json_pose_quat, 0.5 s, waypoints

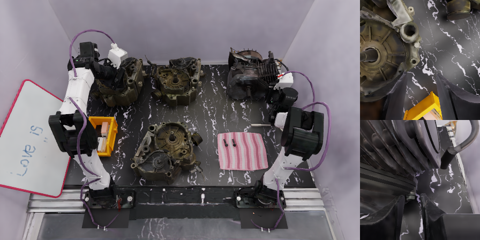R 486 -420 102, 97 -8 -23, -7 -100 5, 24. L 453 288 200, 52 -42 -74, -63 -77 0, 40. Camera -183 18 949, 51 0 -86, 0 -100 0
{"right": {"position": [0.486, -0.420, 0.102], "rotation": [0.040, 0.785, -0.012, 0.618], "gripper": 0.024}, "left": {"position": [0.453, 0.288, 0.200], "rotation": [0.120, 0.879, -0.315, 0.338], "gripper": 0.040}}

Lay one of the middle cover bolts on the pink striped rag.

{"right": {"position": [0.485, -0.418, 0.097], "rotation": [0.043, 0.791, -0.015, 0.610]}, "left": {"position": [0.453, 0.287, 0.200], "rotation": [0.120, 0.878, -0.316, 0.338]}}
